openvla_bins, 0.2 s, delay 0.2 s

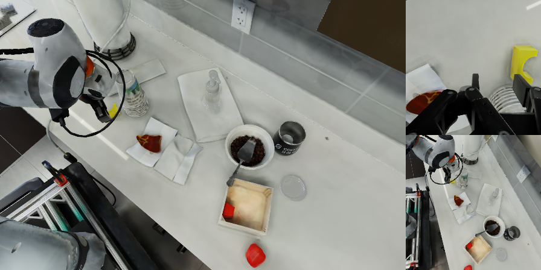R -307 -68 829, 1 43 90, -45 -80 39, 42. Camera 820, 0 -44 -90

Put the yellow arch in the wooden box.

128 127 135 128 128 128 127
